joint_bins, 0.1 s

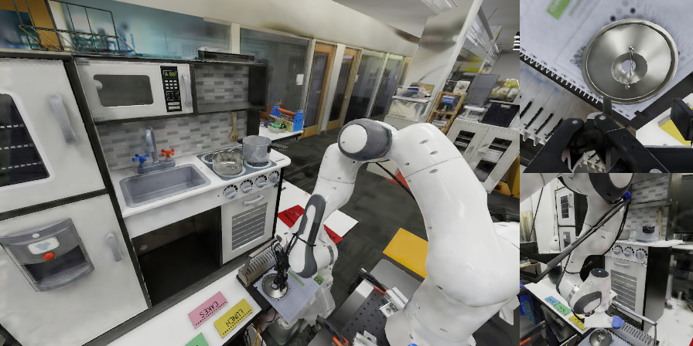R joints -16 52 17 -141 0 201 -51, 442 75 103, 18 21 -96, -69 72 3, 59. Camera 79 524 907, 66 -58 -48, -63 -77 6

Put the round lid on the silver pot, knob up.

128 128 128 128 128 128 129 173
